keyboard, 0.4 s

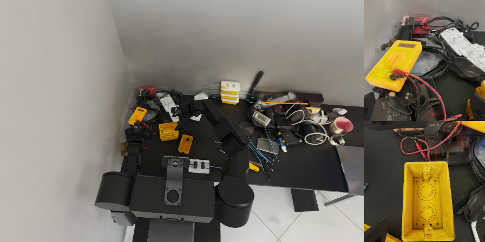R -32 1069 666, -68 73 -10, -16 -1 99, 89. L -221 1078 634, 6 35 94, 100 0 -6, 99. Camera 1221, 1 85 53, 100 -1 0

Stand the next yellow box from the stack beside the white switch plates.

R> a1 f3 s2
